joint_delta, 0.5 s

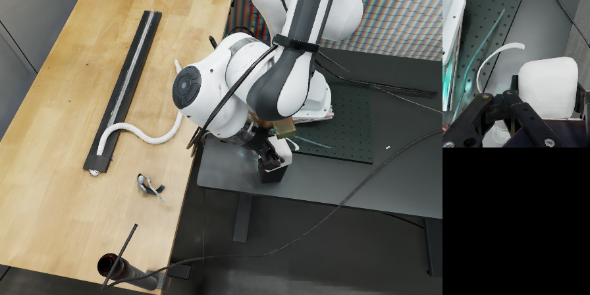R joints 69 -16 1 -161 27 118 29, 274 5 183, -19 52 -83, 93 37 1, 57. Camera 645 -53 887, -44 -9 -89, -21 98 0

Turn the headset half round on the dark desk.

R573578588622294381289459
